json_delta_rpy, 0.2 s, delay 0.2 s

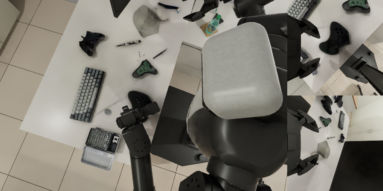R 269 -451 209, 76 29 -59, 37 -93 2, 92. L 303 124 52, 4 -2 -100, -72 69 -5, 84. Camera 222 149 940, 8 -19 -98, -93 -38 0

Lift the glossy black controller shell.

{"left": {"position": {"x": 0.1, "y": 0.8, "z": -3.0}, "rotation": {"roll": 0.4, "pitch": -0.1, "yaw": -0.1}, "grip": 0.90}}
